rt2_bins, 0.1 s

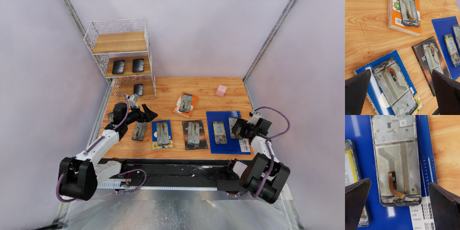R 251 -406 59, 70 -5 -71, -23 -96 -15, 84. L 302 156 166, 68 -63 -38, -35 -73 59, 84. Camera -114 11 864, 51 2 -86, 2 -100 -1

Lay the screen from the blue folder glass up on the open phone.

0 128 128 126 128 128 128 0 128 128 128 128 128 128 0
